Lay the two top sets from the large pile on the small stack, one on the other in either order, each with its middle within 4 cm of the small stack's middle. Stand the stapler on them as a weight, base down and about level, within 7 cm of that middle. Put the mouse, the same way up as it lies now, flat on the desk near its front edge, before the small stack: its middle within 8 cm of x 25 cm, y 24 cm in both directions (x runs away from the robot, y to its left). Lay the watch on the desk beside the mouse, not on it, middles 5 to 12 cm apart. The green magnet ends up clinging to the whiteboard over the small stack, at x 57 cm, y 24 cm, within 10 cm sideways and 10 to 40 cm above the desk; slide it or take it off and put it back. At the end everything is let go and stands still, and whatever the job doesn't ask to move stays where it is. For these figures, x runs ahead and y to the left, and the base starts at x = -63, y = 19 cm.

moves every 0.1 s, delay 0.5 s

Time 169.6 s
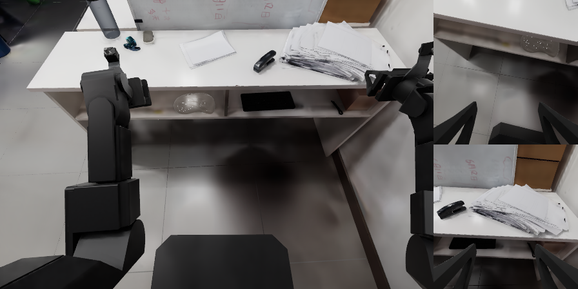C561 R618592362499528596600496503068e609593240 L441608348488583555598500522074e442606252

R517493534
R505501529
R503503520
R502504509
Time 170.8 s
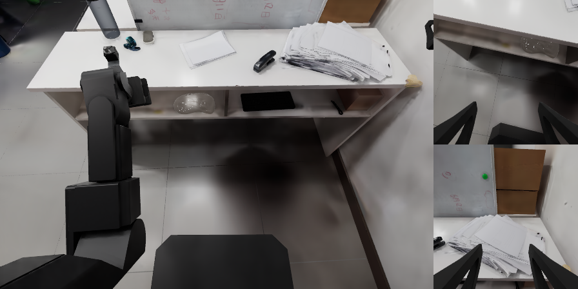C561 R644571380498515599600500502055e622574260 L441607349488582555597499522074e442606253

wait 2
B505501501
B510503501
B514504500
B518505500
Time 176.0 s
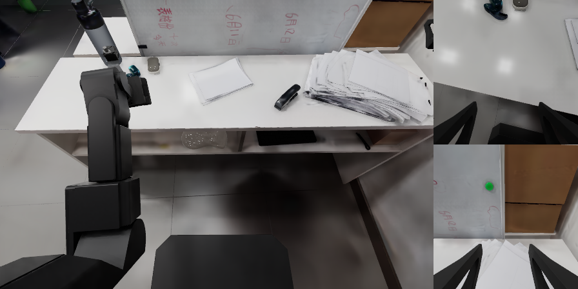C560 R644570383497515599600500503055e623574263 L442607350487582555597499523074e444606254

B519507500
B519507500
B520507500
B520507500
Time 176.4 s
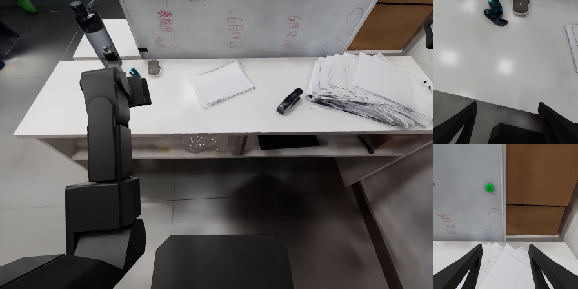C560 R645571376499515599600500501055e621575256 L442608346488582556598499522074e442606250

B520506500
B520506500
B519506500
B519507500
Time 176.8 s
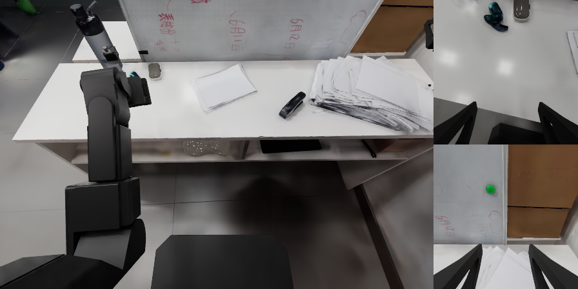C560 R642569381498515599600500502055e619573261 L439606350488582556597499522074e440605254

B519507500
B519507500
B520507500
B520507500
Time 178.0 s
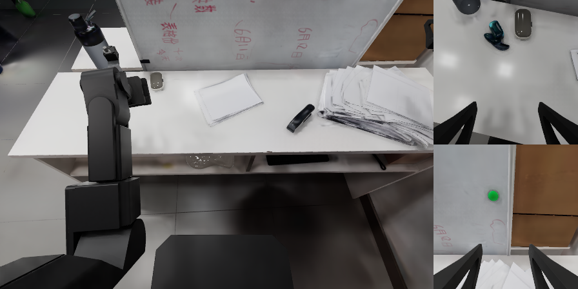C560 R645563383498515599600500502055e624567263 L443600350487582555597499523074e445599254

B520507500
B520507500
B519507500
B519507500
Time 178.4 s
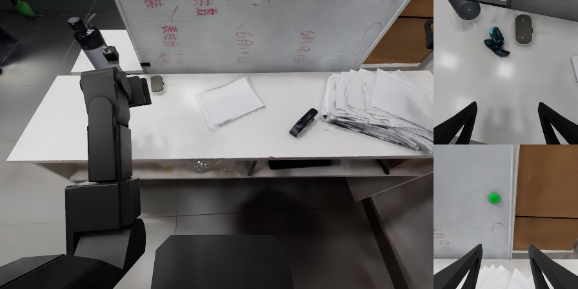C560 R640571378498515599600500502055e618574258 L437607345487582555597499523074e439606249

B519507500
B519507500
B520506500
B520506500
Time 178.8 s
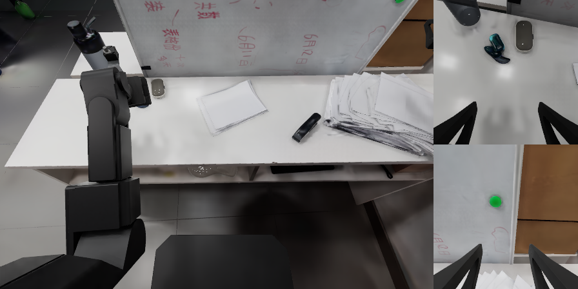C560 R643569377500515599600500500055e619573257 L440606349489582556598499521074e440604252

B520506500
B519507500
B519507500
B519507500
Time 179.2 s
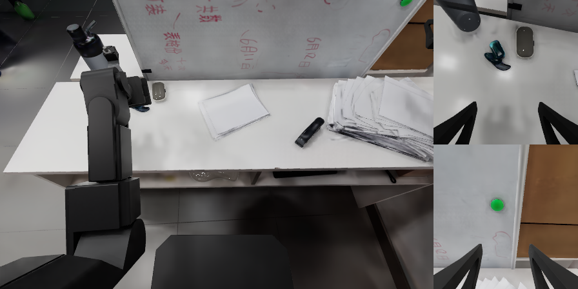C560 R644568376498515599600500502055e623572256 L442605343487582555597499523074e444603247

B519507500
B520507500
B520507500
B520507500
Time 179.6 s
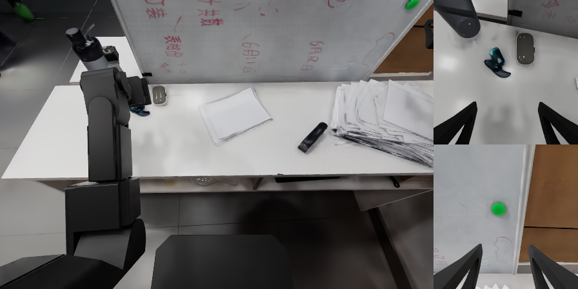C560 R641570381497515599600500503055e620574261 L438607347487582555597499524074e441605251

B520507500
B519506500
B519506500
B519506500
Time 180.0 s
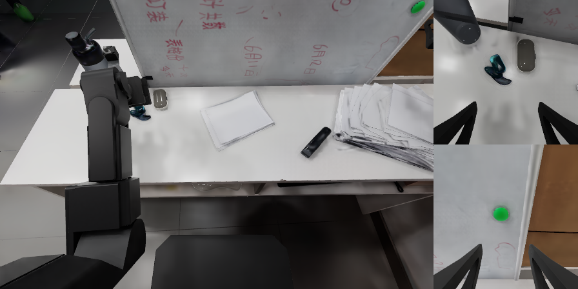C560 R641570380498515599600500502055e619574260 L439607348488582555597499523074e440606252

B515505500
B510504500
B506503500
hold
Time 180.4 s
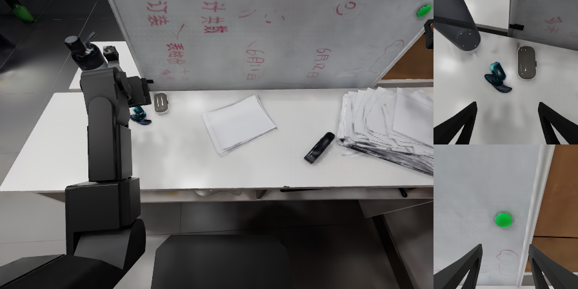C560 R643569381498515599600500502055e621573261 L440606349487582555597499523074e442605253

hold
hold
hold
R500500504
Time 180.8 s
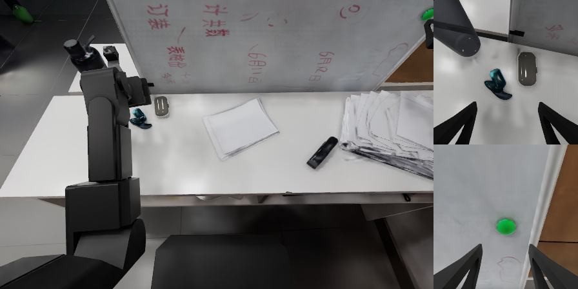C560 R643570379498515599600500502055e621574259 L441607347488582555597499523074e442605251

R500500508501500500500
R500501513
R499504515
R498506515
R498506513
R499505510
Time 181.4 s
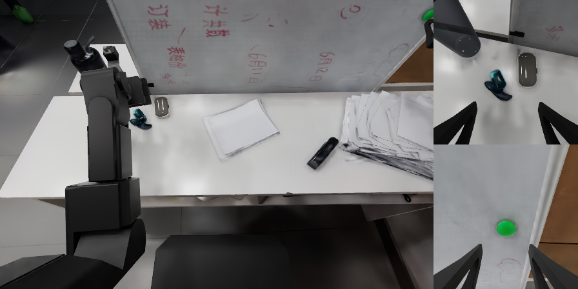C560 R639564380498514599600500502055e617568260 L436601347488582555597499523074e438600251

R499504508
R498503505
R497504503
R497503501
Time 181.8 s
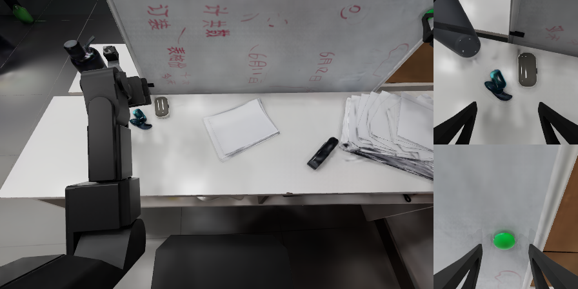C560 R640564386498513599600499502055e617564265 L436601348488582555597499523074e438600251

R497503501
R497502501
R497502501
R497502501
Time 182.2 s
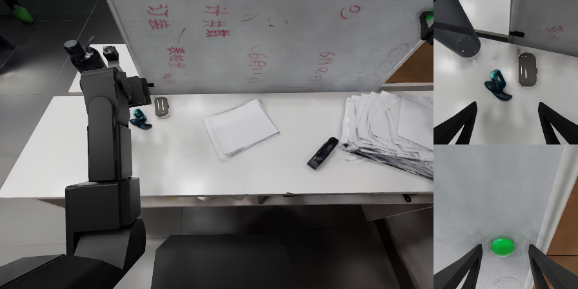C560 R640564388499513599600500501055e616562268 L436601347488582555597499523074e438600251

hold
hold
hold
hold
R500500500500500501460
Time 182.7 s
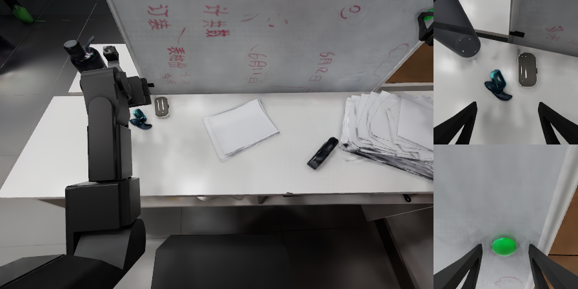C560 R639565388498513599600500502055e616563268 L436601347488582555597499523074e438600251

R500500500500500501460
R500500500500500501460
R501500500500500500473
R501500500500500500473
R501500500500500501473
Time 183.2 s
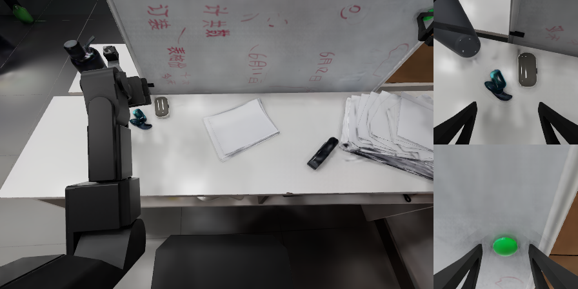C560 R639565388498514599600500502048e616563268 L436601347488582555597499523074e438600251

hold
hold
hold
hold
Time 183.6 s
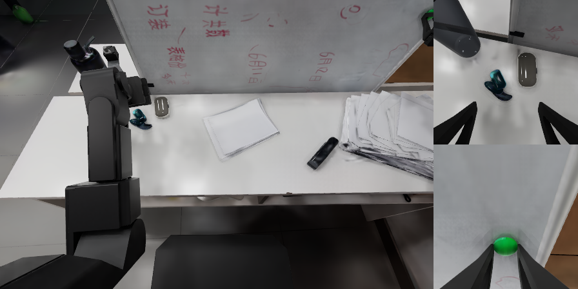C560 R639565388498514599600500502027e616563268 L436601348488582555597499523074e438600251

R501500493
R501500487
R499498473
R497500463
R480497467502500497490
R465491476503500497490
R438486488504497498490
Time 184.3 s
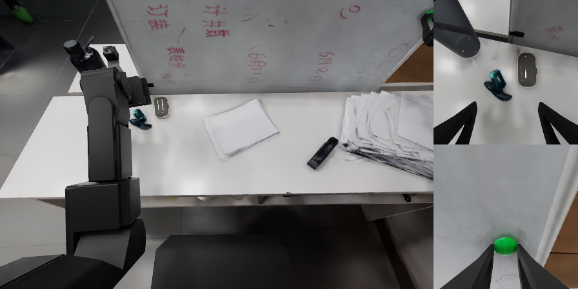C560 R639565388498515599600501502027e616564267 L436601348488582555597499523074e438600251

R422491494503497499490
R418492495503497499490
R418492494503496498490
R420493494503497498490
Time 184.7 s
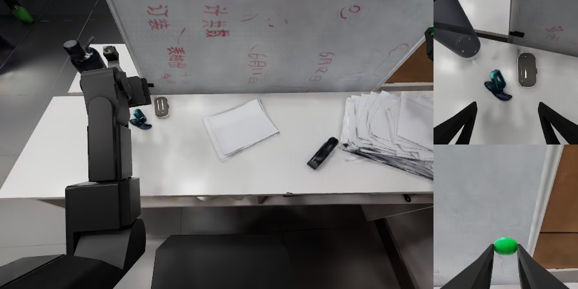C560 R637568377501517599600501499027e614573257 L436601348488582555597499523074e438600251

R421494494503497499490
R420495493502497500490
R422496493502498500490
R421496493502497500490
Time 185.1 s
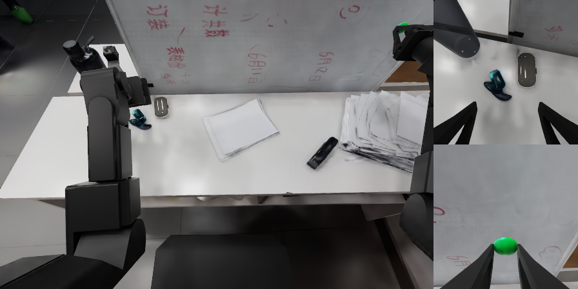C560 R611566375500516599600502500027e602584255 L436601347488582555597499523074e438600251

R421498493501497500490
R424498492502497500490
R423498492501497501490
R424500492
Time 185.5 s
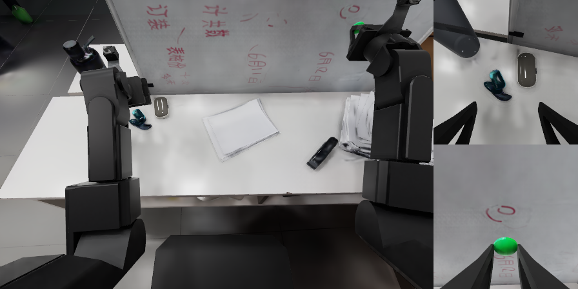C560 R583565374500515599600501499027e586592257 L436601347488582555597499523074e438600251

R423499493
R435500499
R447503506e483493514
R472505519e502488524
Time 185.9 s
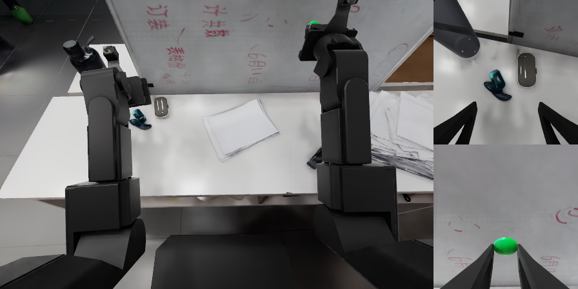C560 R554565374500514599600500500027e568596260 L436601347488582555597499523074e438600251

R486498530501498497490
R502499530
R504503524
R505504515e514490515
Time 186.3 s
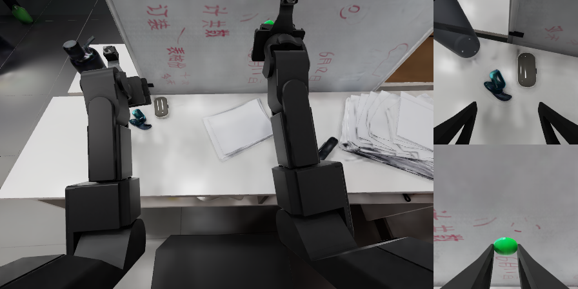C560 R527564372498514599600502501027e551597263 L436601347488582555597499523074e438600251

R504502510e516491513
R503498505502500497490
R501499502
hold
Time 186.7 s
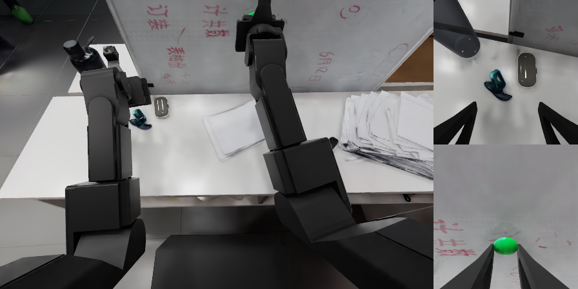C560 R520564382497513599600500503027e551592272 L436601347488582555597499523074e438600251

hold
R500498499
R500498499
R500498499
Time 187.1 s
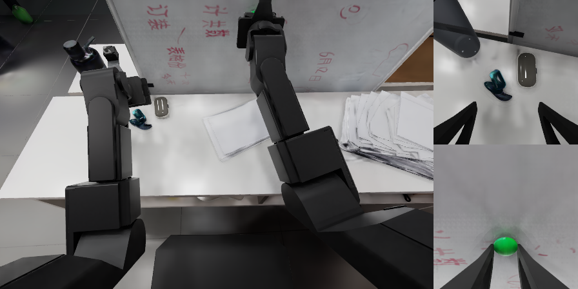C560 R521565386498514599600500502027e554589276 L436601347488582555597499523074e438600251

R501498499
hold
hold
hold
R500499501
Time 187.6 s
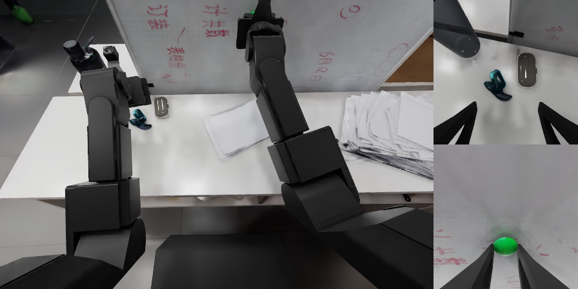C560 R521565386498514599600500502027e554589276 L436601347488582555597499523074e438600251

R500499502
R500499502
R500499502e505497504
R500499502e505497504
R500498502
hold
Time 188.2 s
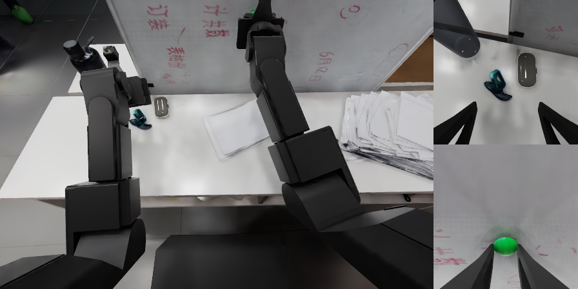C560 R521565386498514599600500502027e555589276 L436601347488582555597499523074e438600251

hold
hold
hold
hold
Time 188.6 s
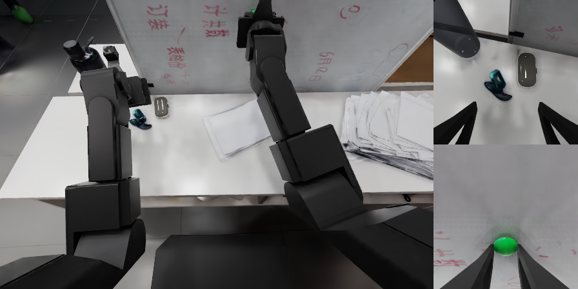C560 R521565386498513599600500502027e556589277 L436601347488582555597499523074e438600251

hold
R500500501
R499500502
hold
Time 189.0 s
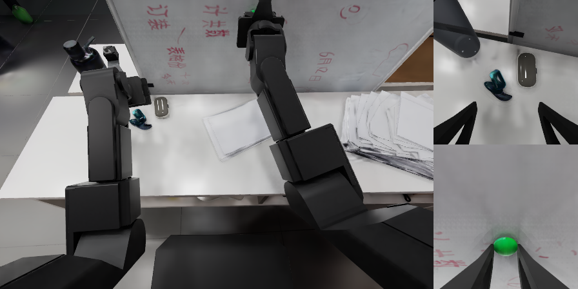C560 R521565387498513599600500502027e556588277 L436601347488582555597499523074e438600251

Re505498503
Re505498502
hold
R503501500
R502501500
R502501500
hold
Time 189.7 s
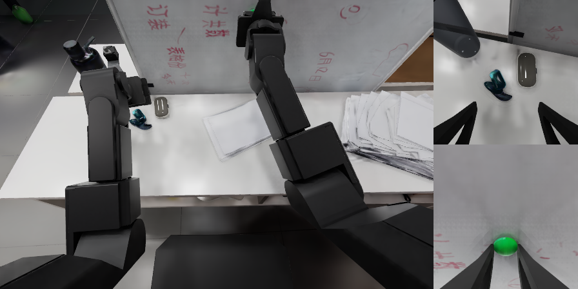C560 R521565387498513599600501502027e556588278 L436601347488582555597499523074e438600251

R502501500
R502501500
R502501500
hold
R502501500
R502501501
R502501503
R502501502
R502501502
R502501502e506497504
R502501502e506497503
R502501503
R502501503
R503501503
R503501502
R502501502
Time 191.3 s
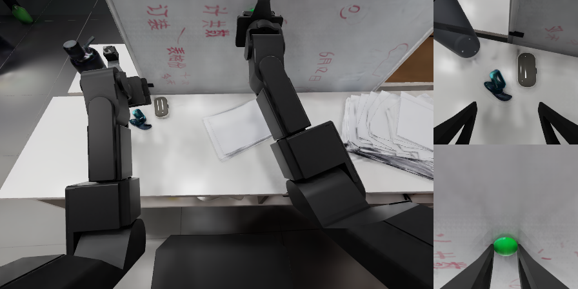C560 R521565387498513599600501502027e557587278 L436601347488582555597499523074e438600251

R502501502
R503501502
R503501503
R503501502
R502501501
R502501499
R503501499499500500518
R503500499499500500518
R503500499500500500515
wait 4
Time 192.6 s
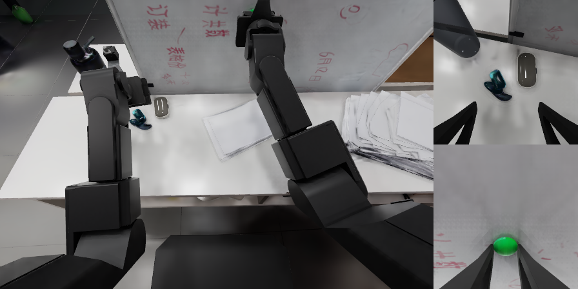C560 R521565387498514599600500502034e557587278 L436601347488582555597499523074e438600251

R499500492
R499499486
R503501471499500500500e513510484
R508507458497501500500e517516474
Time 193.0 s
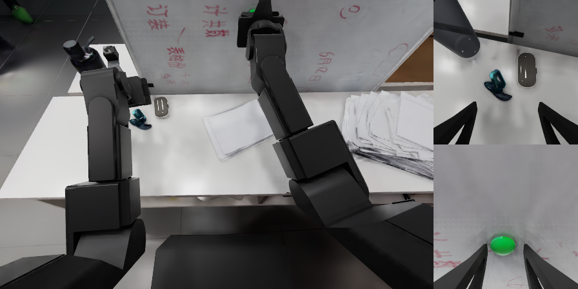C560 R521565387498514599600500502042e558587278 L436601347488582555597499523074e438600251

R530511461491502502500
R548512470486504504500
R566508479485507505500
R571510480483508505500
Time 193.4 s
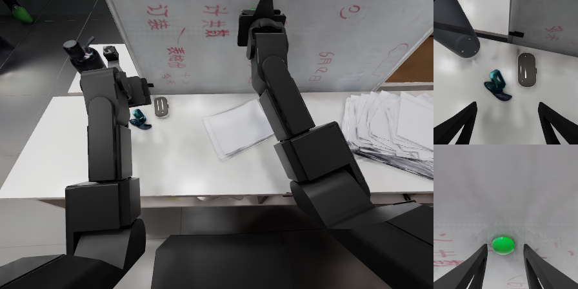C560 R522563384498514599600501502042e560588277 L436601347488582555597499523074e438600251

R570513480482508505500
R569513481482508505500
R570514481482508504500
R570514482481508504500
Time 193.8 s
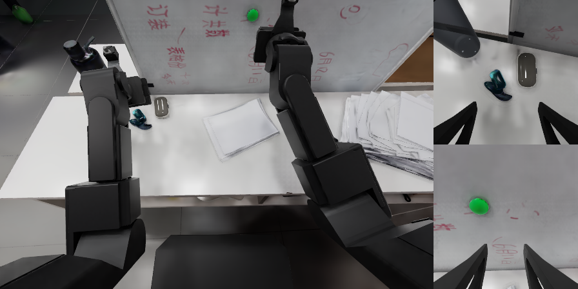C560 R534569372501532595600503498042e570591269 L436601347488582555597499523074e438600251

R571514482481508504500
R572515483481508504500
R573515485480509504500
R574514485480509504500
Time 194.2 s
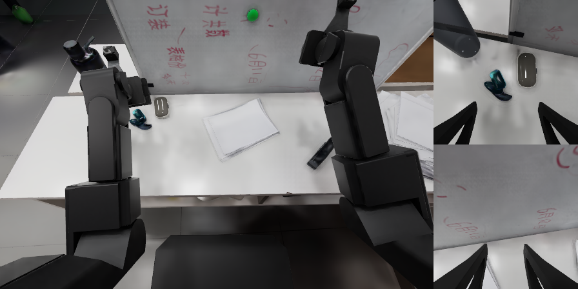C560 R561575364506557582599508487042e585589265 L436601347488582555597499523074e438600251

R573514485480509504500e558451492
R575515483480509503500e564437491
R580515481478508498500
R573518482478509503500
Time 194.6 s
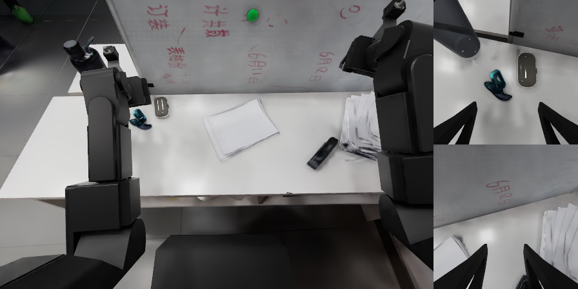C560 R587582356508579561597509476042e600582261 L436601347488582555597499523074e438600251

R563524484479508504500e522455506
R562525483481508501500e513463509
R543532488488507501500
R523539493494505500500
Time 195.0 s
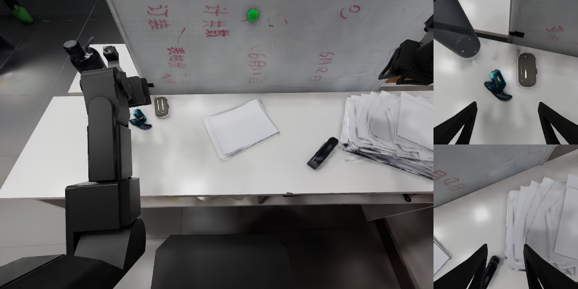C560 R615586350507593537593507465042e620564259 L436601348488582555597499523074e438600251

R505536495496502501500
R495531497496500502500e497501505
R495521496497500501500e499498503
R502509495497500498500
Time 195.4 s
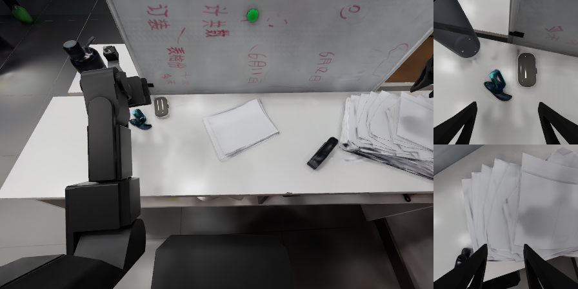C560 R637593345505599513590501457042e629548260 L436601347488582555597499523074e438600251

R504499500
R503499500
R503499501
R503499500
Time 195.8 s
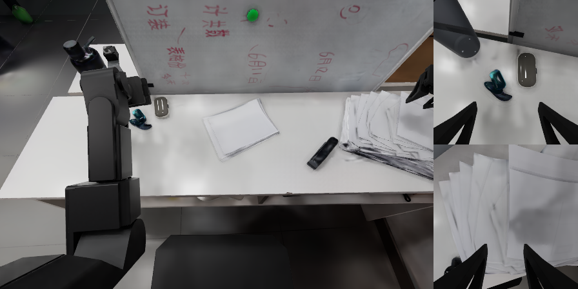C560 R640604344503600509589501455042e628548262 L436601347488582555597499523074e438600251

R502499500
hold
hold
R501506500
R501512500
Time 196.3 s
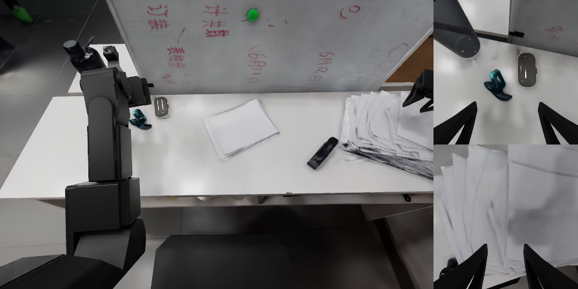C560 R640606343504600508589500455042e628548262 L436601347488582555597499523074e438600251

R500524498500501501500
R498533496
R493535494497501502500e494506505
R493533493497501502500e495505505
R496523495497500500500
R495516497
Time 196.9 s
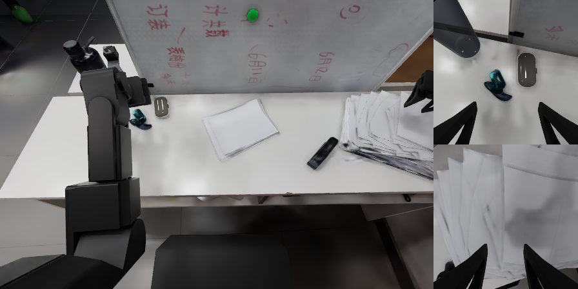C560 R642607344505599509589500454042e628548262 L436601347488582555597499523074e438600251

R492513499
R492510499
R493508498
R493507498
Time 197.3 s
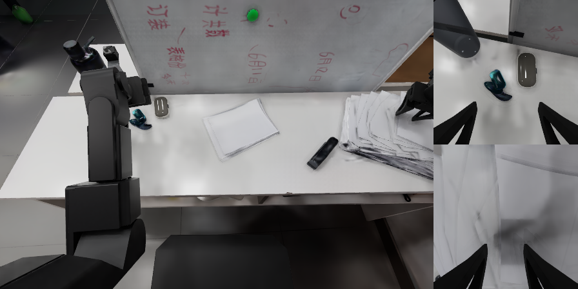C560 R643616343505599509588500453042e627549264 L436601347488582555597499523074e438600251

R493507499
R493506499
R494506499
R496504498
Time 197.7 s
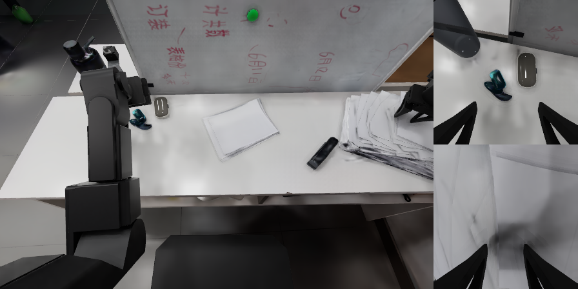C560 R643618343505599509588500452042e626550264 L436601347488582555597499523074e438600251

R498503498
R498503498
R498503499
R498502499
R499502499
